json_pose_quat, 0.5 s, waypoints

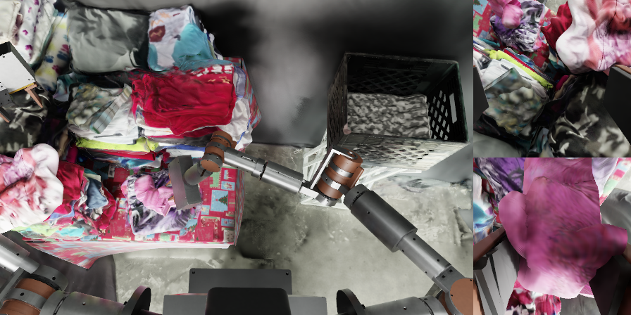R 341 226 214, -3 51 -86, -96 -25 -12, 37. L 451 533 551, -22 -13 -97, -50 87 0, 71. Camera 54 13 1268, 36 1 -93, 1 -100 0
{"right": {"position": [0.341, 0.226, 0.214], "rotation": [0.202, -0.773, 0.577, 0.169], "gripper": 0.037}, "left": {"position": [0.451, 0.533, 0.551], "rotation": [0.124, 0.257, -0.958, 0.034], "gripper": 0.071}}

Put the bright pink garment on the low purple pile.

{"right": {"position": [0.340, 0.225, 0.206], "rotation": [0.200, -0.775, 0.576, 0.169], "gripper": 0.000}, "left": {"rotation": [0.124, 0.255, -0.958, 0.035], "gripper": 0.072}}
